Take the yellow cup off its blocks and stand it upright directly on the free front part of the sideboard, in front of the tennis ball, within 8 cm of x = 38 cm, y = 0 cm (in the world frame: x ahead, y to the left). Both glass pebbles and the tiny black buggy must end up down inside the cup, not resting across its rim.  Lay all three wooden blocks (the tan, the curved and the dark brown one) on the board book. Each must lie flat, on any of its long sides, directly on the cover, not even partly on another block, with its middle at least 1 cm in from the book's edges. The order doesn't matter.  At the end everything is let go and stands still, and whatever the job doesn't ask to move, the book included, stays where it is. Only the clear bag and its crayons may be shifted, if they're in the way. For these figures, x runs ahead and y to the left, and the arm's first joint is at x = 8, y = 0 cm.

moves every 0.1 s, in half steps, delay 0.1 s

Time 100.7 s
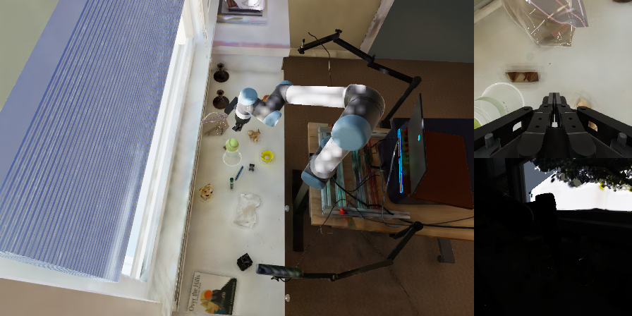C563 R506826458488599509559500581006

R424532502488576489522
R417540500486590489508
R409544499484596488500
R408544498483596489500
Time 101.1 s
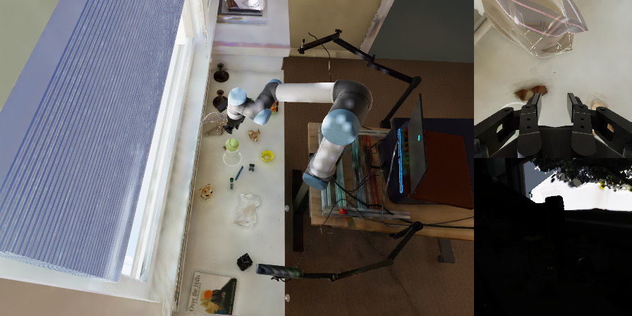C563 R497829458494600507579500562034

R419542497486580492500
R432540499489564495500
R455530498491542497500
R472520498494526497500
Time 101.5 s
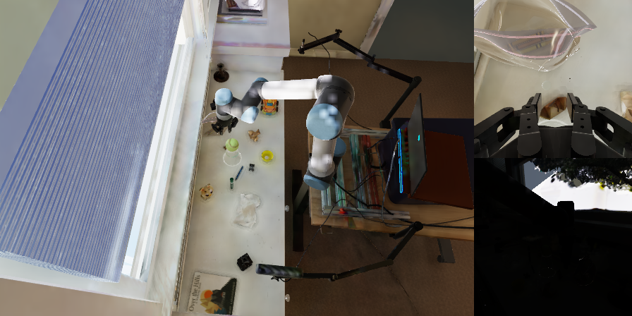C563 R487834458499600502595500531034

R486512497496514499500
R493506499499506499500
R499504499
hold
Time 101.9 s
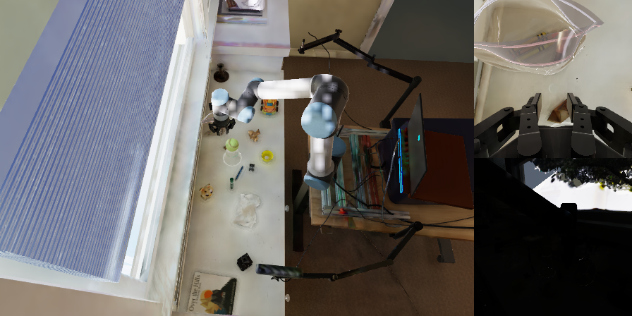C563 R485836458500600500597500523034

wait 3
R501522499
R501542496
R501568496
R501586496
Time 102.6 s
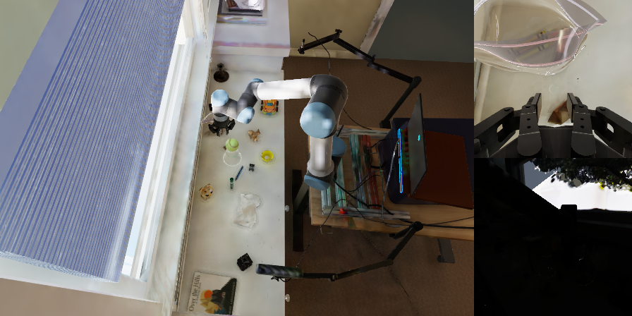C563 R485838458500600500597500523034

R501580496
R503568497
R501546499
R501530499
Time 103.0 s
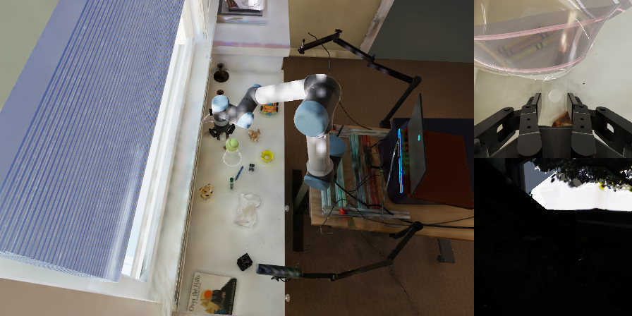C563 R484847457500600500597500523034

R501516499
R501510499
R503506500
R503504500
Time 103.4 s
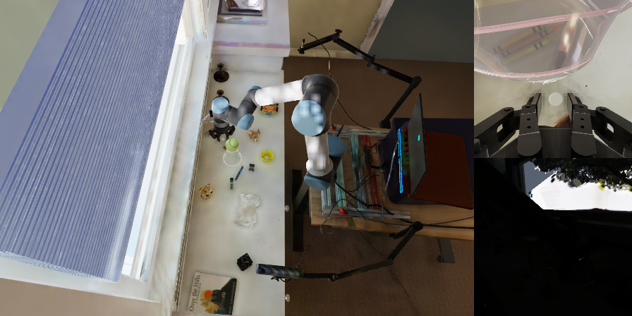C563 R484850457500600500597500523034

R503500500500500500466
R503498500500500500466
R500494500500500500466
R500488500
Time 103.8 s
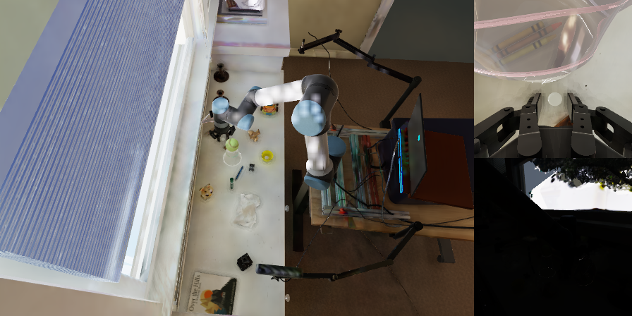C563 R485850457500600500597500523023

R500480500500500500477
R500472500500500500483
R499468501500500500483
R497464503500500503483
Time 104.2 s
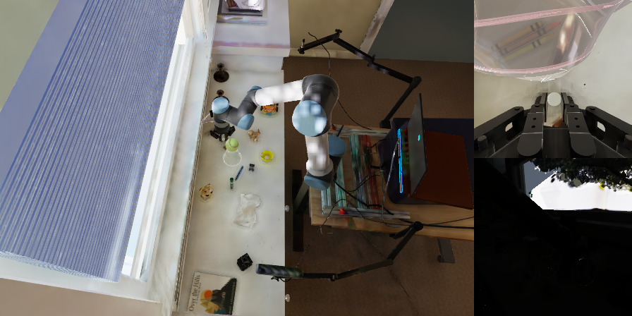C563 R485849457501600500597499523017

R497470503
R497476503
R497482503
R497486503
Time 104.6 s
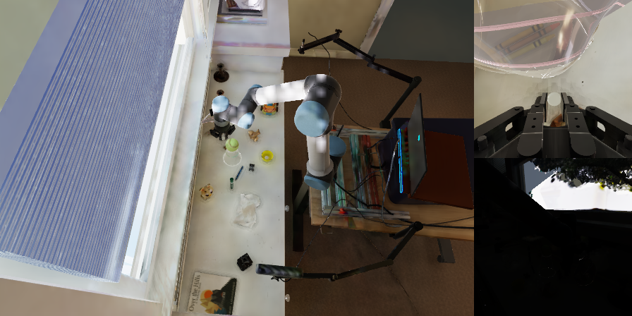C563 R485847457500600500597500523017

R497488503
R497490503
R497492503
R497496503
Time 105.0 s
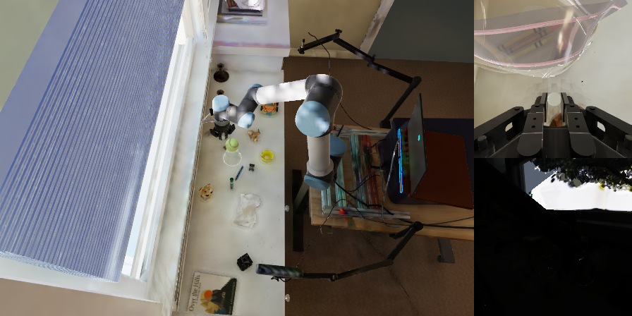C563 R485845457500600500597500523017

hold
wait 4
R508486497500504497490
R515470495500506497490
R555454483500520497490
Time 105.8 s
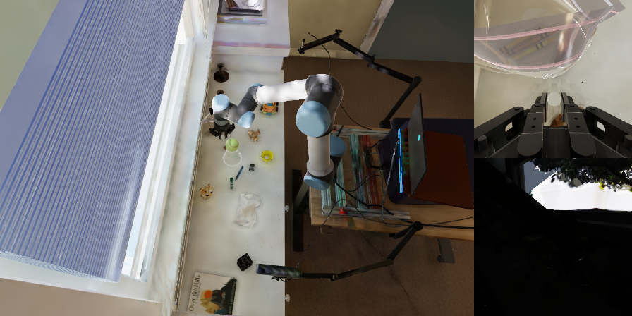C563 R485844457500600500597500523017

R590444473500530500490
R639444453500550500490
R676450436500566500490
R699460417500580500490
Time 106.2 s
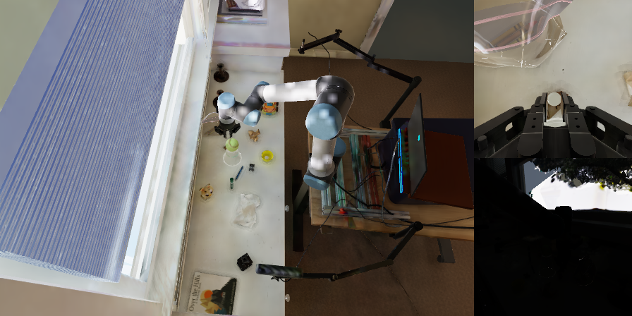C563 R494838455500600500599500511017

R712470401500590500490
R710482388500590500490
R704492380500588500490
R677506385500574500490
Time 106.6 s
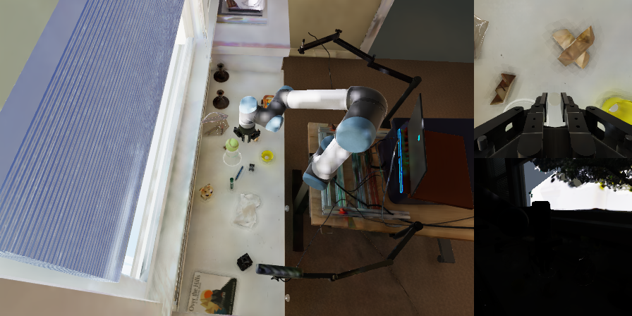C563 R518833444500600500597500477017

R655518394499560499490
R613538420499542499490
R577556443499528499490
R547556465499516499490
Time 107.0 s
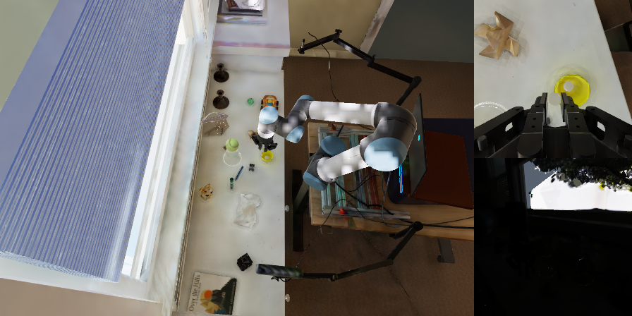C563 R536834432500600500587500452017

R526552478500510500490
R514538488
R508524491
R506516494
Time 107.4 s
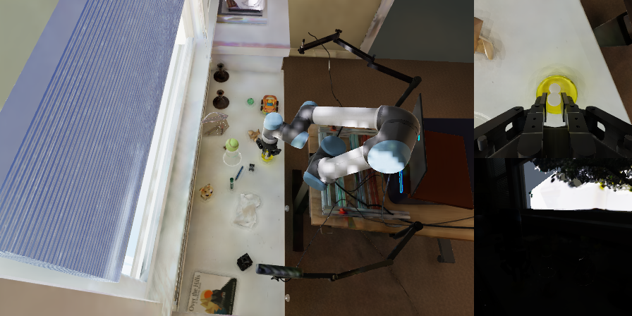C563 R541840429500600500585500447017

R504510496
R504508496499500499514
R503506497499500499506
R503504497499500499506
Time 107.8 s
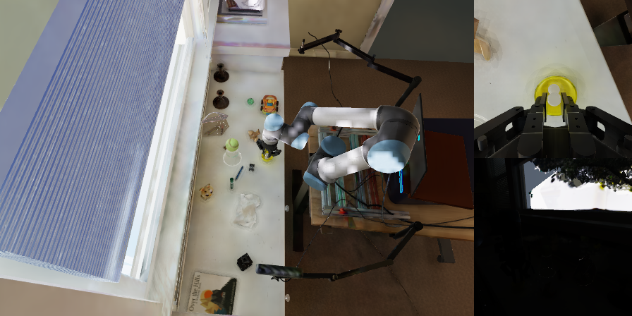C563 R541841429500600500584500446017

R503504497500500500506
hold
hold
hold
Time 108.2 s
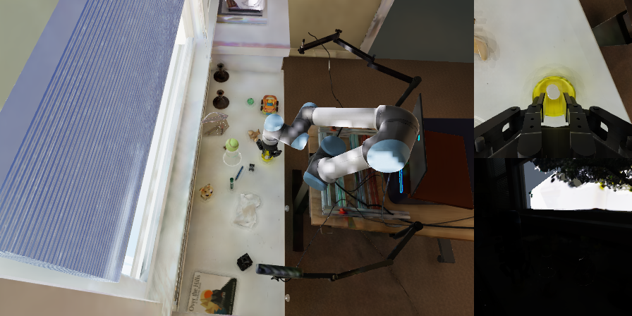C563 R541842428500600500584500446023

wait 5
R497478500501504499500
R497458500501508499500
R481434490500538500500
R466416481500566500500
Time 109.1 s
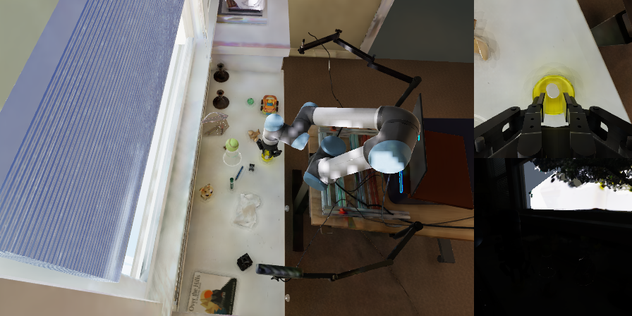C563 R541840428500600500583500445023

R448418467500592500500
R434426459500610500500
R425450451500618500532
R420470448499624499532
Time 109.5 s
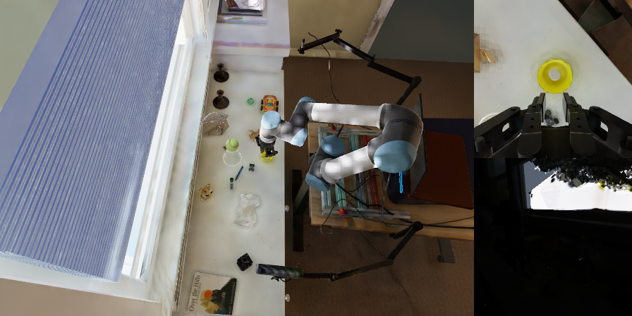C563 R536831425500600500561500421023

R418502446499624499532
R417528445499624499532
R431548456500606500521
R447558466500588500507
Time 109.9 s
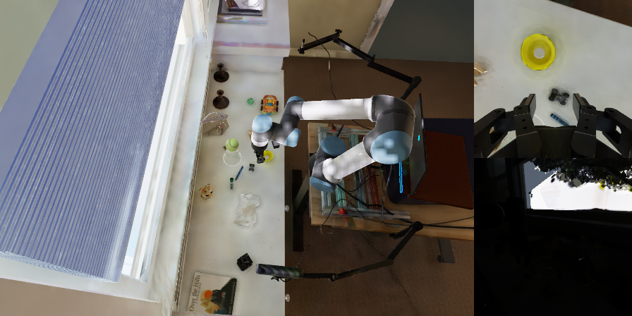C563 R527830419500600500514500401051

R466548478500558500500
R479534488500536500500
R490520493500518500500
R496512496500510500500
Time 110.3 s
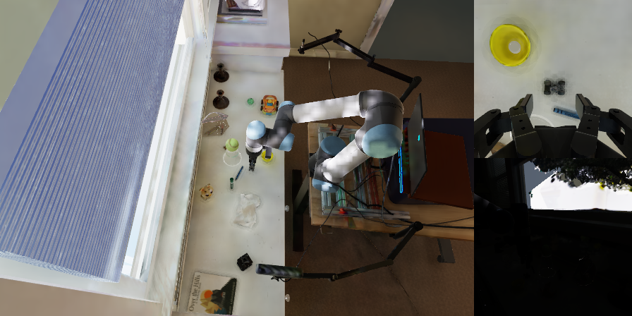C563 R521835415500600500485500401055

R499508499
R500506500
R500504500
hold
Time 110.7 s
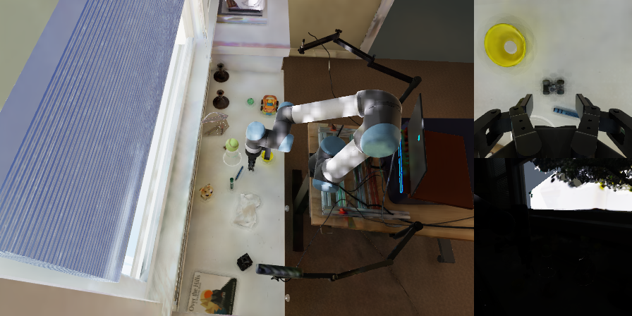C563 R521836415500600500482500402055

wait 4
R500520500
R501542501
R500566503
R500586503500498500500
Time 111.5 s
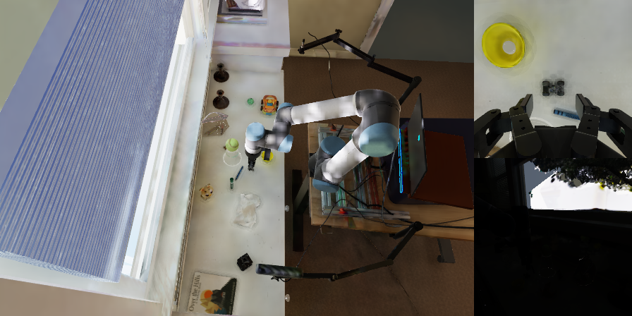C563 R521839415500600500482500402055

R500578503
R500566503
R501544501
R501526501
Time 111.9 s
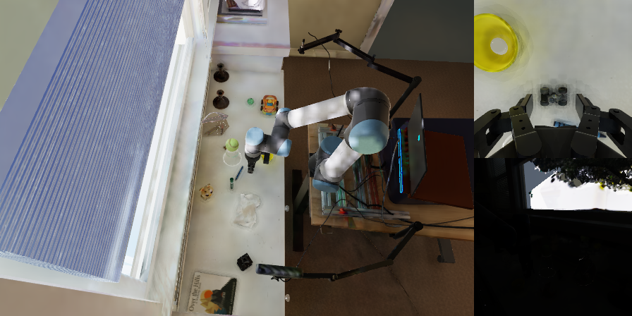C563 R521848415500600500483500401055

R499514501
R499506501
hold
hold
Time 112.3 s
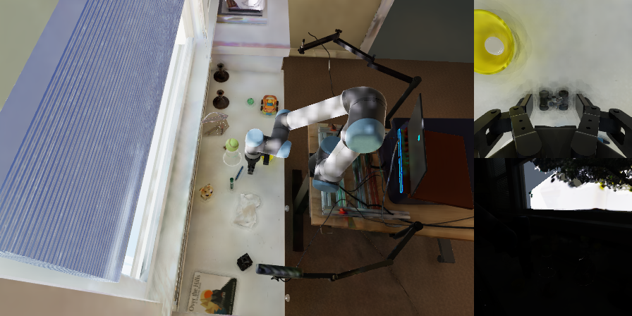C563 R521850415500600500483500401055

R500498500500500500460
R501494501500500500460
R500490500500500500460
R500486500
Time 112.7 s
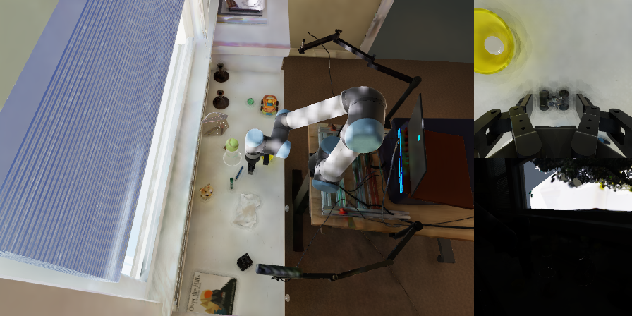C563 R521850415500600500483500401049

R500480500500500500460
R499474501500500500465
R499470501500500500465
R497468500500500500465
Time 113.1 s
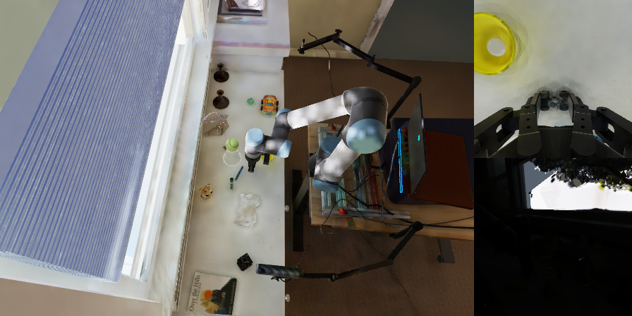C563 R521848415501600500483500401035

R496474501
R496480501
R496486501
R497490500
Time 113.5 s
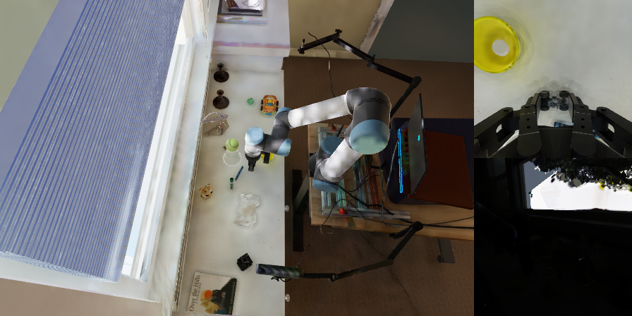C563 R521846415501600500483500402035

R497492500
R497494500
R497496500
hold
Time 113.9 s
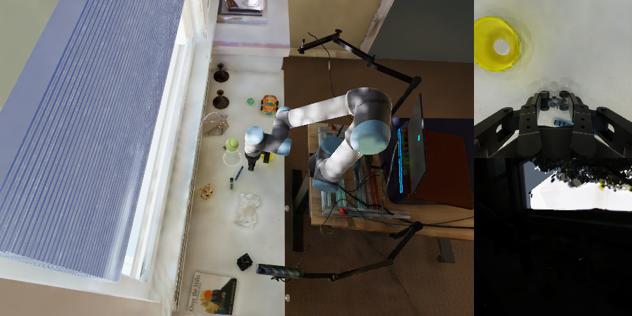C563 R521845415501600500483500402035

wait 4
R506486503
R511472505
R539450523
R562432540
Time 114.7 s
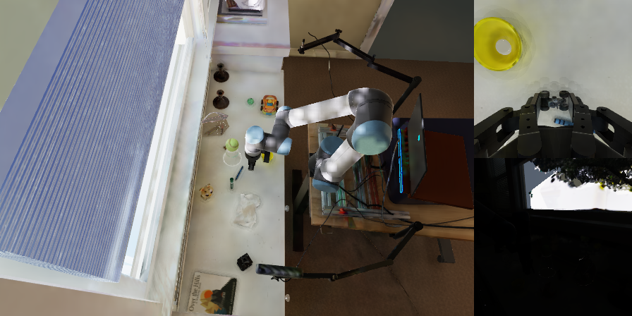C563 R522843416500600500483500401035

R590434559
R612444574
R612472571
R603498566
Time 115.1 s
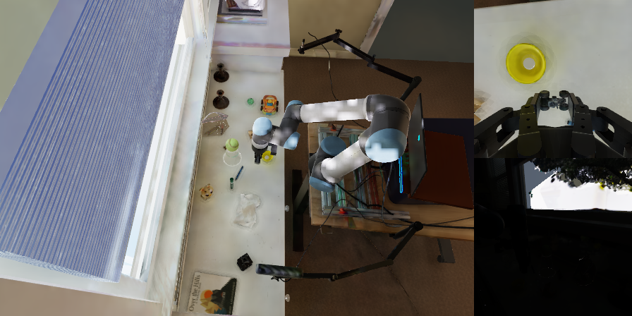C563 R530835422500600500483500401035

R576526545
R550544529
R530546515
R517542508
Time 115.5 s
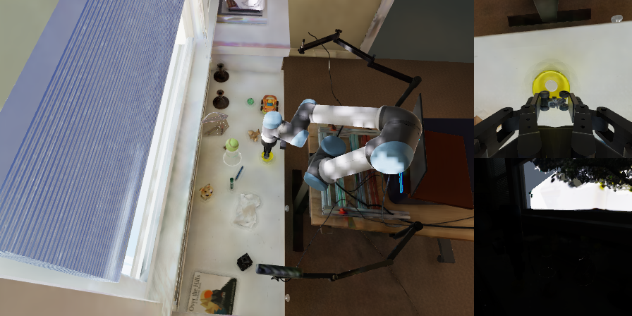C563 R540837428500600500483500401035

R510532504
R507522501
R504514501
R503510500
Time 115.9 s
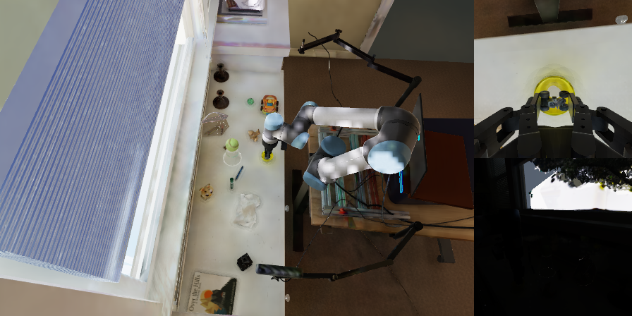C563 R541840429500600500483500401035

R503506500500500500514
R503506500500500500512
R503506500500500500512
R503504500500500500512
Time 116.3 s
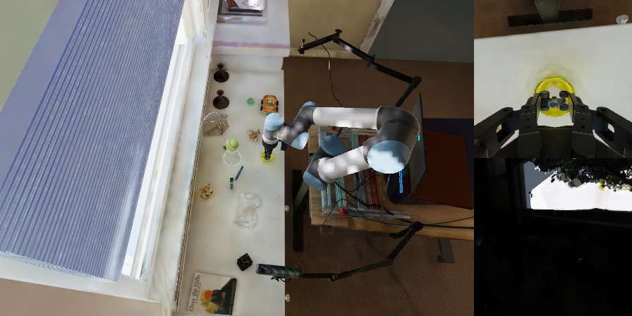C563 R541841429500600500483500401035

R503502500500500500512
hold
hold
hold
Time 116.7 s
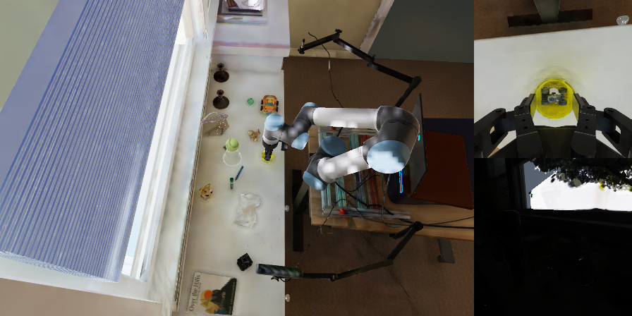C563 R542841429500600500483500401047

hold
R499482501
R499466501
R489442520500484500500
R481422537500470500500
R465416571500444500500
R451414600500424500500
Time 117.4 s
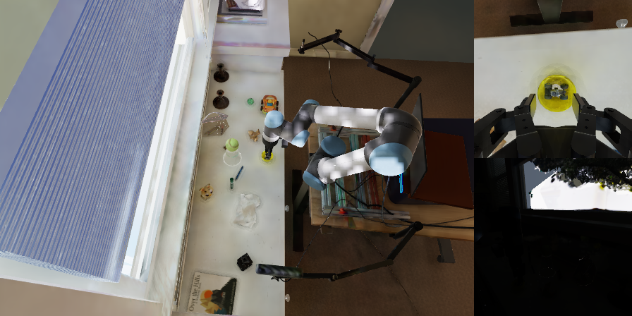C563 R541836431500600500488500401047

R440434626500408500493
R433452641500398500493
R435476643500404500493
R438492640500412500490
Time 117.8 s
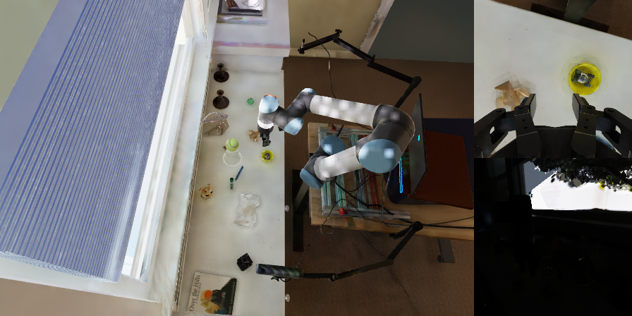C563 R534827446500600500528500404042

R451508614500434500500
R461518590500450500500
R473518560500470500500
R484514537500482500500
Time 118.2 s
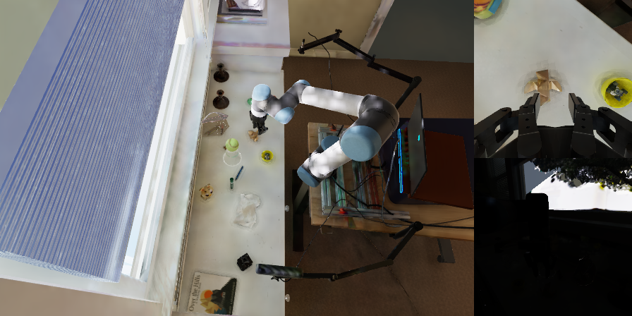C563 R529828458500600500552500414037

R491508521500490500500
R495502511
R496500507
R496498504
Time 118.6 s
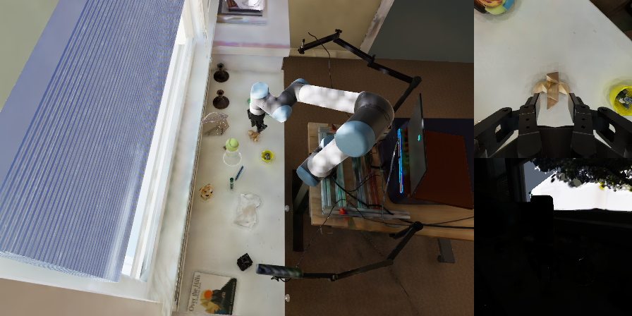C563 R527829461501600500556499417037

R496498504
R497498503
hold
hold
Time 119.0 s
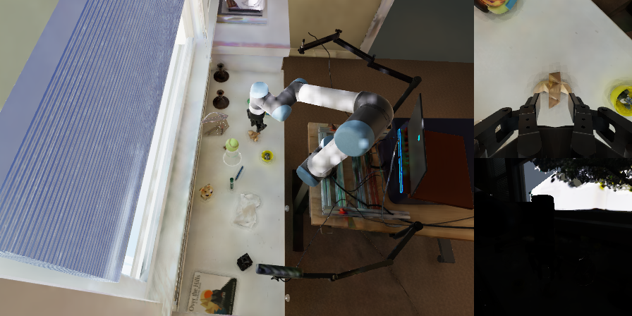C563 R527829462500600500557500418037

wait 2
R499522496500502500500
R497544494500504500500
R497568494
R498588493
R498582493
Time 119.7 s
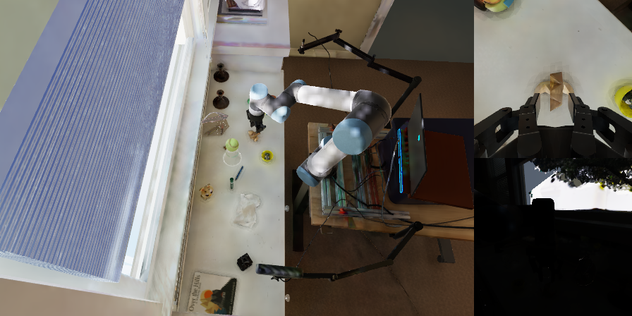C563 R526833462500600500556500417037

R501570493
R501548493
R503530494
R503518494
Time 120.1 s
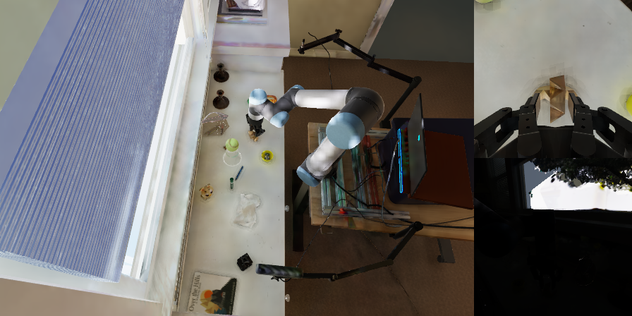C563 R526841462500600500555500417037

R503512494
R503508494
R503506494
R503502494500500500463
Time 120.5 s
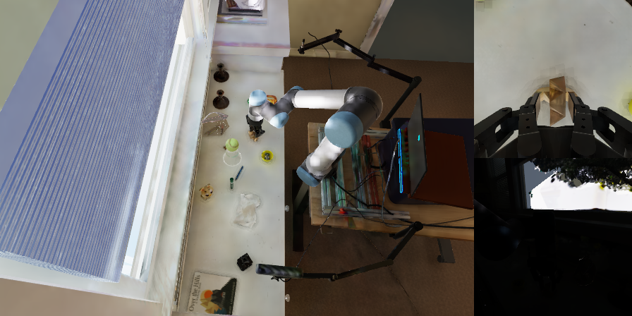C563 R526843462500600500555500417037

R503498494500502500463
R501492496500502500463
R501486499
R500480500500500500474
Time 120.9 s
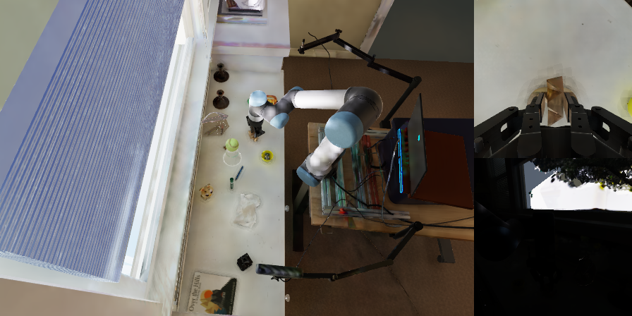C563 R527843461500600500555500416019

R500474500500500500481
R499470501500500500481
R497468503500500500481
R497474503
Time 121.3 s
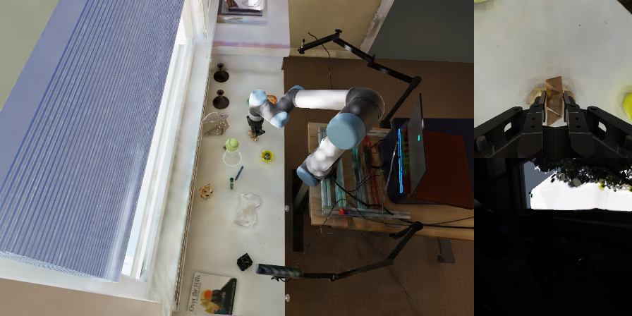C563 R527841461501600500555499416019

R497480503
R497486503
R497488503
R497492503
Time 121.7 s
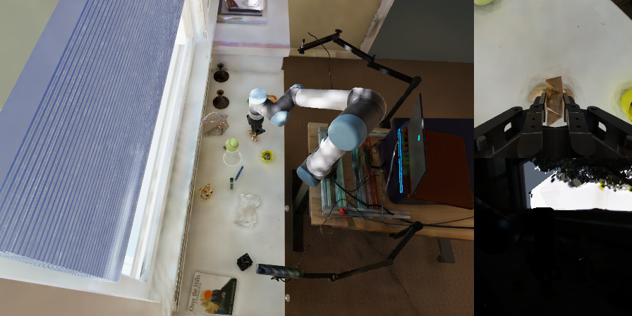C563 R527839461501600499555499416019

R499494501
hold
hold
hold
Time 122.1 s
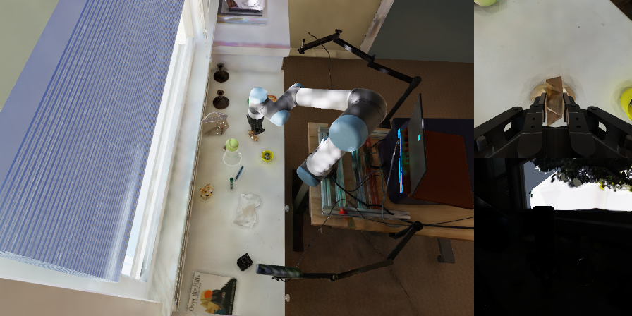C563 R526838461501600500555500416019

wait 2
R498490490
R498476482
R495468439500504500490
R491462403500508500490
R484464355500512500490
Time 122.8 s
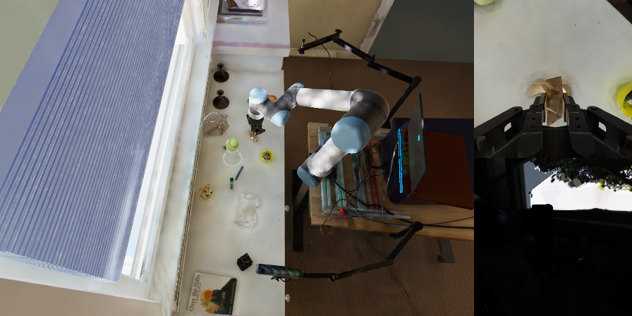C563 R526836458501600500554500416019

R479468317500516500490
R475474290500518500490
R470482274500522500490
R467486266500524500490
